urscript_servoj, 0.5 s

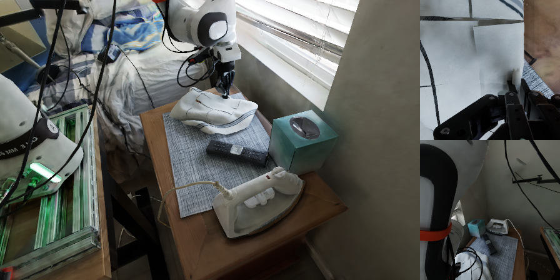R joints 11 48 3 -109 -11 152 77, 559 142 27, -7 -6 -100, 79 60 -9, 9. Camera 278 -496 545, 19 65 -73, 90 -41 -13
servoj([0.2001, 0.8312, 0.0525, -1.9090, -0.1844, 2.6445, 1.3372])
rq_move(228)

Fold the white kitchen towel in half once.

servoj([0.1863, 0.6405, 0.0811, -1.9571, -0.1597, 2.4919, 1.3195])
rq_move(255)
